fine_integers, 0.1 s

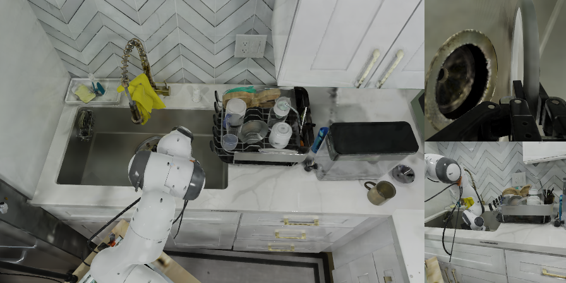R 479 412 -165, 9 82 -56, 7 56 83, 12. Camera 54 -250 1178, 41 30 -86, 60 -80 0
47907,41246,-16472,1560,27278,14453,1179

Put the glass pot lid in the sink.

48175,41499,-16172,1654,27214,14469,4
